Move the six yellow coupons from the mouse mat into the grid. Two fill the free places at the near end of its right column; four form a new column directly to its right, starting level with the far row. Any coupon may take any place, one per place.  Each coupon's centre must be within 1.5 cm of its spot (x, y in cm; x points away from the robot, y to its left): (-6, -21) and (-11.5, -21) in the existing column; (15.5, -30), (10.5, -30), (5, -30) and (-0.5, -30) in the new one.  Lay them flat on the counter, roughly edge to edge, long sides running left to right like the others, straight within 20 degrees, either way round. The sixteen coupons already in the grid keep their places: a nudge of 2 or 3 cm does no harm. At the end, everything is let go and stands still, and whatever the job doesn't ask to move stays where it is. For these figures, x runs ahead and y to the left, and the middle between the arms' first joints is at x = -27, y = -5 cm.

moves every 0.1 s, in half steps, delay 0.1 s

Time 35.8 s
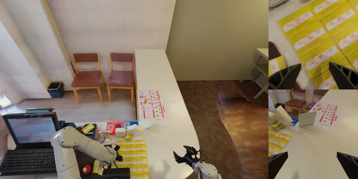C546 R586748338468557576592498540089e583718215 L461797346511593534594501465061e409671324

L409504505502458496500e443502468
L464500500500484498500e477500486
L492498499
hold
hold
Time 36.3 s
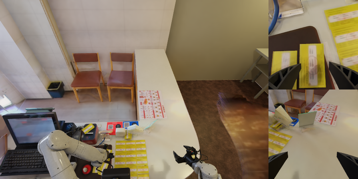C546 R586748338468557576592498540089e583718215 L450798346507593537598500482061e398672319

hold
L496510500500498500500
L492522497500496500500
L492520495
L496518496
L500518500
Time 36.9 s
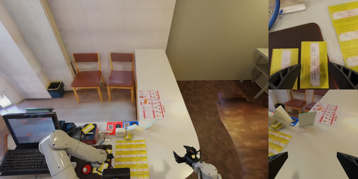C546 R586748338468557576592498540089e583718215 L448801346506593537599500484061e399674321

L500518498
L500514498
L500508498
hold
L500502500500500500486
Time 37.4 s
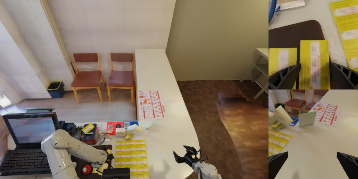C546 R586748338468557576592498540089e583718215 L448803346506593537599500484061e399676322

L500502500500500500486
L500502498500500500492
hold
hold
hold
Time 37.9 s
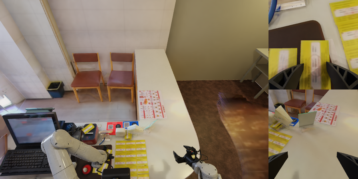C546 R586748338468557576592498540089e583718215 L448803346506593537599500485051e400675322

L500486498500502500506
L500470498
L532446505
L562432508
L547454509
L516484506
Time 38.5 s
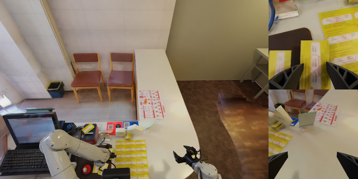C546 R586748338468557576592498540089e583718215 L456793346507593537599499484051e401670320

hold
hold
L507498507500502500500e506500503
L531500527504512498500e515502510
L565500553509528493500e528508521
L596500564511542489500e539512528
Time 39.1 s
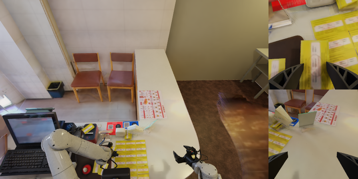C546 R586748338468557576592498540089e583718215 L463793351513591539596498473051e405671322

L622500570513552489500e553518533
L643502562511560491500e565526539
L656504550509566493500e574534540
L664506532509570495500e581540538
L659510514506570499500e585544533
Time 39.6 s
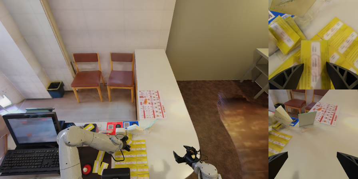C546 R586748338468557576592498540089e583718215 L499792366541586531566496425051e421677330

L649512499504566504500e588548527
L636512489501560508500e588552521
L622512482501552508500e585552512
L604512480501542510500e580550506
L587510478499534512500e572548499
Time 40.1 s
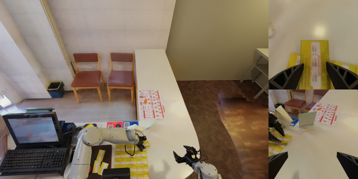C546 R586748338468557576592498540089e583718215 L531795363544590509519501402051e441688335

L572506479497526510500e563542496
L556504481497518508500e551534493
L540502486497512506500e539526494
L523502490500506504500e522516496
L510500497e510506499
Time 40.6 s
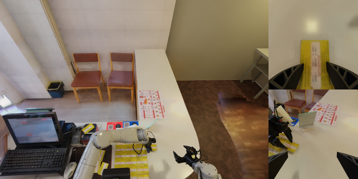C546 R586748338468557576592498540089e583718215 L543796360537593502504500400051e453696334

L504500498
hold
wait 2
L501504512
L500508522
L499510528
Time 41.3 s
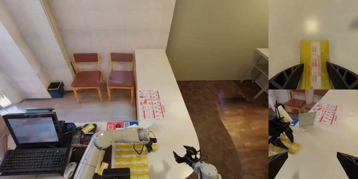C546 R586748338468557576592498540089e583718215 L543797362537593502504500400051e455697333

L499512526e523500492
L499512526e525500492
L496506520
L498504520
L500508522
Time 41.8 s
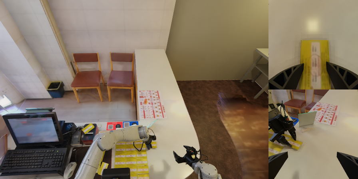C546 R586748338468557576592498540089e583718215 L543799367537593502504500400051e458698332

L499510528
L499512528
L499512526
L499508514
L499508506
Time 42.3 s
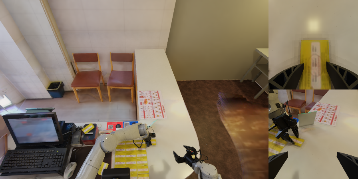C546 R586748338468557576592498540089e583718215 L543801374537593502504500400051e461703331

L499510506e515504493
L500508504498500500514e513502493
L498502502500500502507
hold
hold
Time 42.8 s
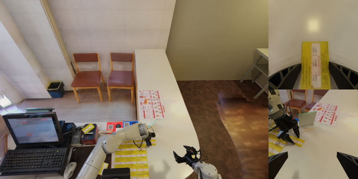C546 R586748338468557576592498540089e583718215 L543802375537593501504500400059e463703330

hold
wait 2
L500486500
L500472500
L502442480500484498506
L502420456500468498506
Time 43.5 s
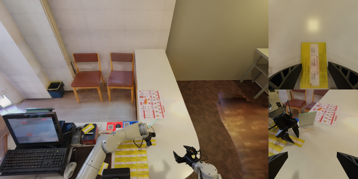C546 R586748338468557576592498540089e583718215 L543798373537593503510500400060e461698331

L502406440500466498500
L502404442500466498500
L501440466500482500500
L503478490e501476494
L500498504e504490496
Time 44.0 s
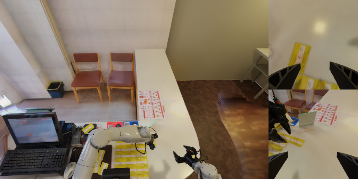C546 R586748338468557576592498540089e583718215 L543781362535593511531500405063e452685332

hold
hold
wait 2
L492504501e494496499
L463516504500496502500e484486500
L423534508499490506500e472474499
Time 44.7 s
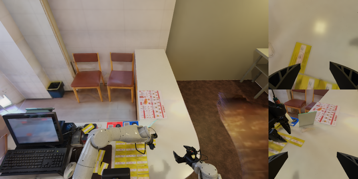C546 R586748338468557576592498540089e583718215 L541783362535593511532499405063e451682331

L380546514497482508500e460462496
L340552516495472510500e448452493
L303552517495462512500e439446486
L278544506495454512500e436442480
L262534493493444509500e430438473
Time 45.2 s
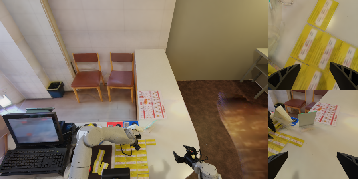C546 R586748338468557576592498540089e583718215 L500796364525596515557498418063e439671328

L261520476495436508500e429440467
L271508459497432508500e431446461
L295498442497432506500e436452459
L328492435498436504500e442460460
L364490432498444502500e453468463
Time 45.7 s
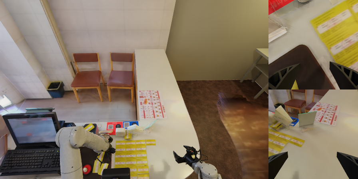C546 R586748338468557576592498540089e583718215 L445799353509597522593499464063e424659321

L403492444500458502500e465476470
L445494464500476502500e478486482
L479496484500490500500e491494491
L494498497
hold
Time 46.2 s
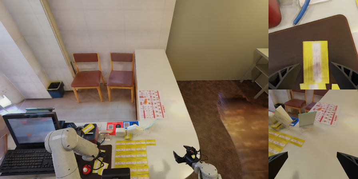C546 R586748338468557576592498540089e583718215 L432797345504597524599500483063e418656316

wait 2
L502512500
L506524501
L504520496
L500516496e481518508
L500518500e475520510
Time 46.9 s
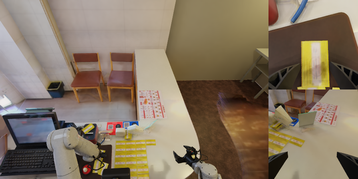C546 R586748338468557576592498540089e583718215 L432801346504597524599500483063e417658318

L502518498
L502514496
L500506498
hold
L500502500500502500483
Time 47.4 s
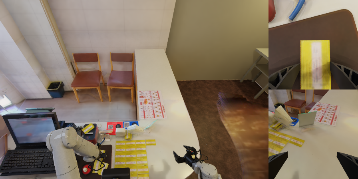C546 R586748338468557576592498540089e583718215 L433803345504597524599500484063e415661320

L500502500500502500483
L500502498500500500491
hold
hold
hold
